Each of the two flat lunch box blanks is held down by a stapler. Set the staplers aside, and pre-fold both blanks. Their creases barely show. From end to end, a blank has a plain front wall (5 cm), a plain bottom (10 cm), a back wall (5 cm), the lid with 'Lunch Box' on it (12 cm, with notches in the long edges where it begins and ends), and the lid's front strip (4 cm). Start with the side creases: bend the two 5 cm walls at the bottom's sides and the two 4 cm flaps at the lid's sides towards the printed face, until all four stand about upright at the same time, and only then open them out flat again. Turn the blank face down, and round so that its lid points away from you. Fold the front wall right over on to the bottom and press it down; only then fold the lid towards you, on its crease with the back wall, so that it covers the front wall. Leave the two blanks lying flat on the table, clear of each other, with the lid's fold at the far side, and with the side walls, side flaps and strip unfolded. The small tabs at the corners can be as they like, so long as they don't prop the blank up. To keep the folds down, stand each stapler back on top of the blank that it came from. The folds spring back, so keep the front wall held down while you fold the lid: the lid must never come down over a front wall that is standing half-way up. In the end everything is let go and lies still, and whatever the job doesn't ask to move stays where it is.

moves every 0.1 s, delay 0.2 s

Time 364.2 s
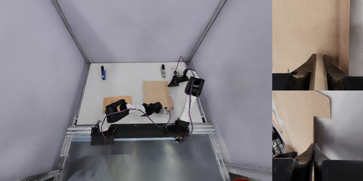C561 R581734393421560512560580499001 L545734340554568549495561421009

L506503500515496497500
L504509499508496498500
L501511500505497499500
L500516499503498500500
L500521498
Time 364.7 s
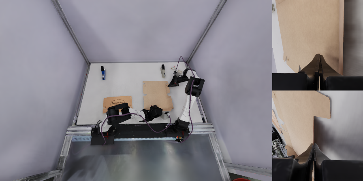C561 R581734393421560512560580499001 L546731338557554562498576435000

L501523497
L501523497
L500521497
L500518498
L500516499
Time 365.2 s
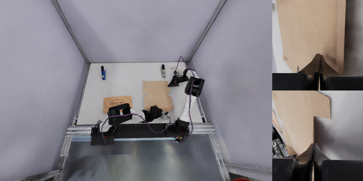C561 R581734393421560512560580499001 L546733338557553563499578437000

L500516499
L500516498
L499516498
L499515498
L500508499
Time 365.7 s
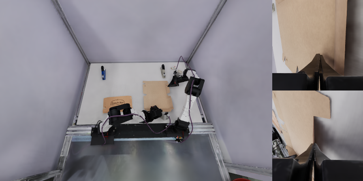C561 R581734393421560512560580499001 L547734338557552564499578437000

L499507499
L499508498
L498507498
L498507498498501502500
L498507499
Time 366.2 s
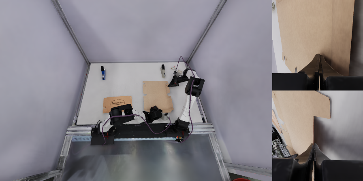C561 R581734393421560512560580499001 L547735338556550566500579439000

L498507499
L498507499
L497494497497500502500
L497482496496501502500
L497469489493501502514
L497457481491501501512
L500453469490500499525
L504454459491500497514
L506458463494499494511
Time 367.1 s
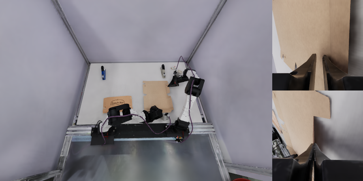C561 R581734393421560512560580499001 L545733335553558562495575434014

L505467465496498493513
L503475471497497493513
L504475480499496492509
L506479492501496491505
L507482502503496490500
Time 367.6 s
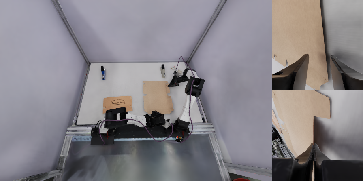C561 R581734393421560512560580499001 L545731319552566554490567426038

L507485508504496490500
L507489510504496491500
L507491510504496492500
L506494510504497493500
L505496509504497494500
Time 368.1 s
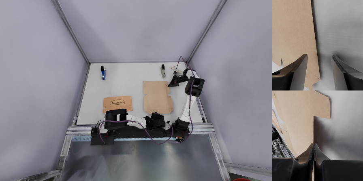C561 R581734393421560512560580499001 L545732316553566553492566426042

L503499508503498495500
L502502507503498496500
L500505507502499497500
L499505507
L497505506
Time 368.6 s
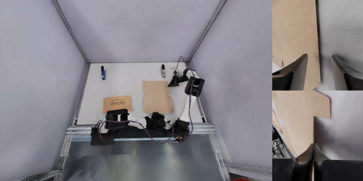C561 R581734393421560512560580499001 L547732317556562555497568427042

L496505505
L495505505
L495505505
L495505505
L495505505
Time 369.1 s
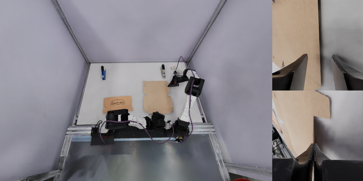C561 R581734393421560512560580499001 L548732318557560556499569428042

L495505505
L495505505
R500491499 L495505505
R499480499 L495505505
R498470500 L495507506
R498460500 L495509507
R498461501 L495510510
R497463503 L494510512
R495464505503501502499 L493511518
R494464506504501503499 L491511523500499503500
R494465507505501503499 L491510525500499504500
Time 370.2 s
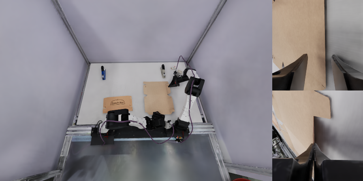C561 R582733392423563508563578497001 L549732318558559556500569428041

R494465508506501503499 L490509525500499505500
R494473508506501503499 L489507523500500505500
R495482506505501503499 L489506524500500506500
R496496505504501504499 L490501518500500506480
R498508504503501504499 L490496513499500506480
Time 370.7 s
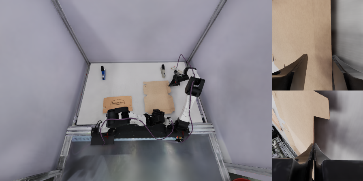C561 R582729392424564508564577497002 L549732325559558556502569427041

R498515504503501504499 L491493506495500505464
R499520503503501504499 L496486503493500502478
R498519503502501504499 L498483506487499500487
R499516504502501504499 L499485503481500499500
R499513504502501504499 L499484503477501499500
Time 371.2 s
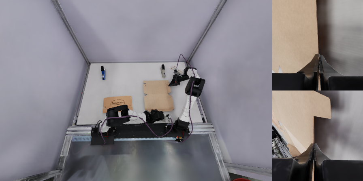C561 R581729392424564509564577498002 L547733328555564554499565424002

R498513503501501505499 L498484503475501499500
R498513502501501505499 L498485503474502499500
R498512501500501505499 L497485503474502499500
R498511500500501505499 L497486503473502498500
R498508500500501504499 L499486503473502498500
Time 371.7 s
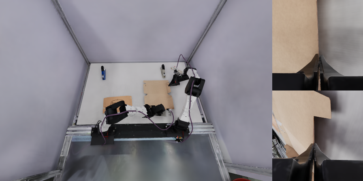C561 R582731393424564511564576500002 L547733331554576535500542409001

R499504499 L501487504472502497500
L504488505472502497500
L504489506472501497500
L504489506472501497500
L503489504481501497499
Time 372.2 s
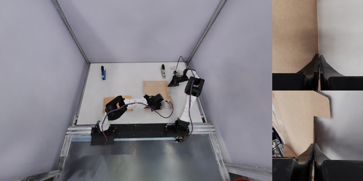C561 R581733393421561511561579500002 L546732332553584510501511401001

L502489502489501496499
L503489501497501497499
L503488502
L503488502
L503489502500500497499
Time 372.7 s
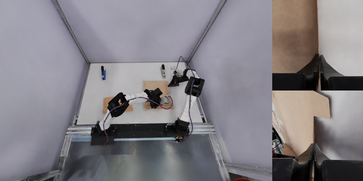C561 R581733393421560512561579500001 L546732334554584489501487401002

L504489502500500497499
L504489502500500497499
L504490502501500497499
L504491502501500497499
L504492502501500497499
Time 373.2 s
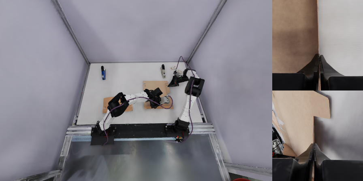C561 R581733393421560512560580500001 L545731334553584489501486401002

L504492502501500497499
L504492502501500497499
L504493502502500497499
L504493502502500497499
L504493502502500497499
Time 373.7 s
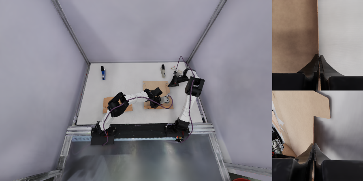C561 R581733393421560511561580499001 L545731334553584488501485401002

L503493502502500497499
L503494502502500498499
L503495502
L502499502
L502500502
L502500502
L502500502
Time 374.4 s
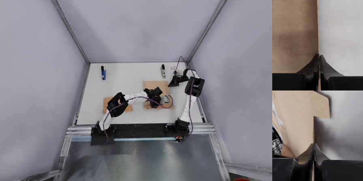C561 R581733393421561511561579499001 L546729334555583488501485401002

L502500503
L502500503
R501500501 L502500504501500499520
R500501501 L503501505501500499520
R500502501 L503501510501500499540
R500503501 L497504511499500502524
R501503501 L493506518498500504522
R501503501 L490511523497501506506
R500503501 L487518516496501508500
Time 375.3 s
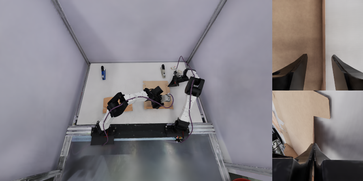C561 R581733393422561511561579498001 L550726337560579492501489401043

R500503501 L484532508493502510500
R500503501 L481542499491503512500
R501503501 L482542497491503512500
R501502501 L484539496492503511500
R500503501 L484536495493502511500
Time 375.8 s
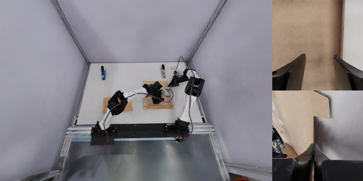C561 R581733393422561511561579498001 L551724347563577496502494400048

R500502501 L485535494494502510500
R500502501 L486534493494502510500
R500502501 L486536492494502509500
R501502501 L486538492495501509500
R501502501 L486538492495501509500
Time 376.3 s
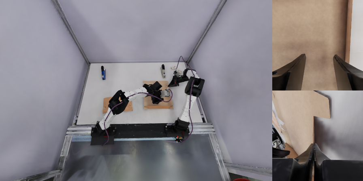C561 R581733393422561511561579498001 L550726348562578496501494400048

R500502501 L484539491495501510500
R500502501 L484537491494501511500
R500502501 L484536491494501511500
R500502500 L483535490494501511500
L483535490494501511500
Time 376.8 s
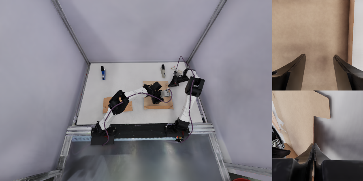C561 R581733393422561511561579499001 L551727348563577496500495400048

L483535490494501511500
L483533491494500511500
L485525491495500509500
L488513494496500506500
L492505496498500504500
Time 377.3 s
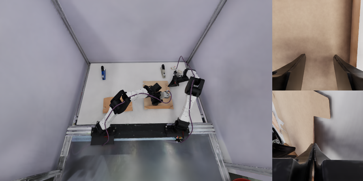C561 R581733393422561511561579499001 L550733348560580494500493400048

L492505496498500504500
L492489497499499504500
L493472499500498503500
L494454497503498503486
L497437496506498501486
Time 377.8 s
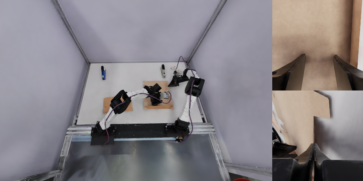C561 R581733393422561511561579499001 L548735347557582493499492400048

L504427495514499497478
L510420494520499493487
L514432480527500492479
L514451468530501492487
L511470476523499493491
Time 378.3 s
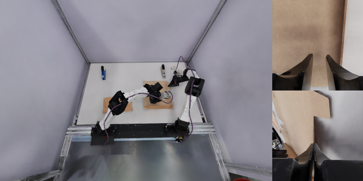C561 R581733393422561511561579499001 L543726345549587497502495400023

L515481481523498491489
L519483487525496488490
L517482490523495487495
L521477493526497485500
L528473500528498483500
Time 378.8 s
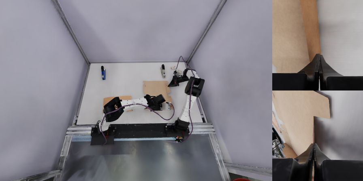C561 R581733393422561511561579499001 L541724331545588515494520402000

L525476508532497483500
L524479510533497484500
L525479511533498484500
L526478513533499483500
L525476514525498484500
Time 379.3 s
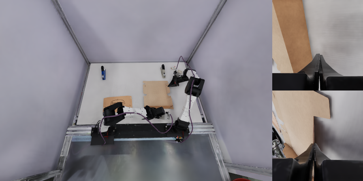C561 R581733393421561511561579499001 L540731325545580539490548413000

L522480513523498486500
L521483511521498487500
L519485508521499487500
L518485505516499488500
L518482506511498488500
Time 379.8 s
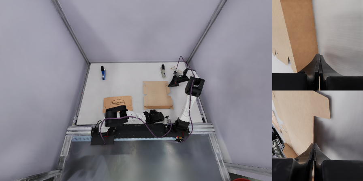C561 R581733393421561511561579499001 L542733327550565557491570429000

L518479509507498487500
L517481510505498487500
L515485510504498488500
L513487507503498490500
L512486506502498490500
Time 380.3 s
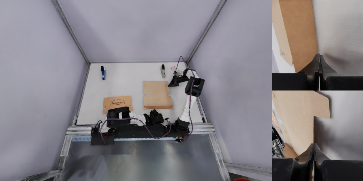C561 R581733393421561511561579499001 L544734328552559562491576436000

L512484506502498490500
L512483505502498490500
L512483505502498490500
L512483505502498490500
L511484505502498491500
L509486505502498492500
